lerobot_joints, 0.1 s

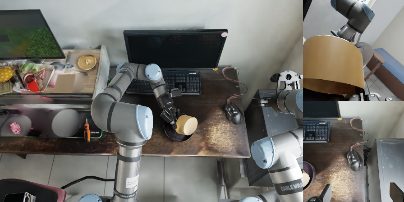R joints -72 -53 -112 -77 82 15, 373 -379 431, 49 1 -87, 1 -100 0, 88. L joints -101 -135 -73 -132 58 133, 408 -38 118, -88 -38 -28, -47 67 57, 8. Camera -115 5 1292, 49 6 -87, 3 -100 -5
{"right_j1.pos": -72.1, "right_j2.pos": -53.1, "right_j3.pos": -111.8, "right_j4.pos": -77.2, "right_j5.pos": 81.7, "right_j6.pos": 15.0, "right_grip.pos": 100, "left_j1.pos": -100.7, "left_j2.pos": -135.3, "left_j3.pos": -73.2, "left_j4.pos": -132.3, "left_j5.pos": 57.5, "left_j6.pos": 132.7, "left_grip.pos": 9}

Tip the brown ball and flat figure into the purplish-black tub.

{"right_j1.pos": -72.1, "right_j2.pos": -53.1, "right_j3.pos": -111.8, "right_j4.pos": -77.2, "right_j5.pos": 81.7, "right_j6.pos": 15.0, "right_grip.pos": 100, "left_j1.pos": -99.4, "left_j2.pos": -142.0, "left_j3.pos": -67.7, "left_j4.pos": -142.8, "left_j5.pos": 56.7, "left_j6.pos": 143.4, "left_grip.pos": 0}
